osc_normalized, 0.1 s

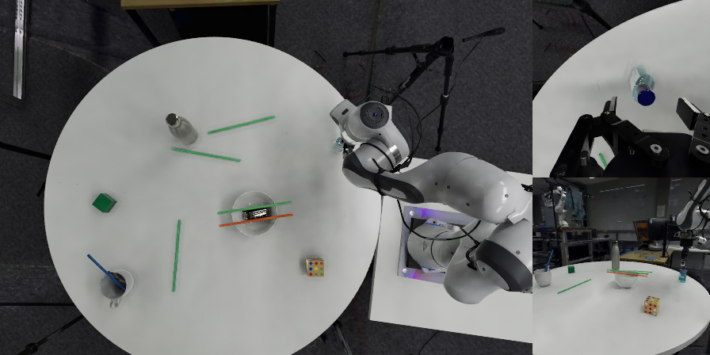R 348 -308 125, 1 -2 -100, -9 100 -2, 80. Camera 570 -38 1389, 1 -9 -100, -99 -14 0

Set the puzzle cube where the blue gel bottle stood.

[0.009, 0.116, 0.016, 0.001, 0.003, 0.003, -0.82]
